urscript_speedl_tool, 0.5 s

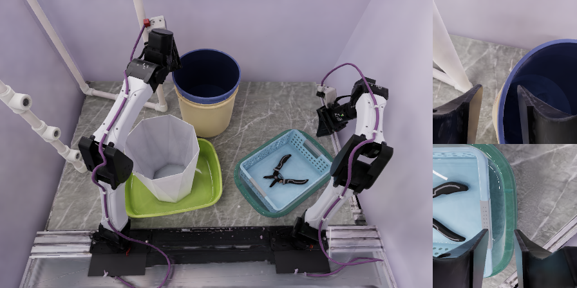R 416 798 534, -39 88 27, 80 17 58, 31. L -143 627 700, -6 42 90, 97 -18 15, 40. Camera 954, 3 86 51, 100 -3 0

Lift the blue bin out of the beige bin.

speedl(in_tool([0.000, 0.000, 0.000, 0.00, 0.00, 0.00]), a=5) # right
rq_move(167) # right
speedl(in_tool([-0.060, 0.000, 0.022, 0.00, 0.00, 0.00]), a=5) # left
rq_move(143) # left
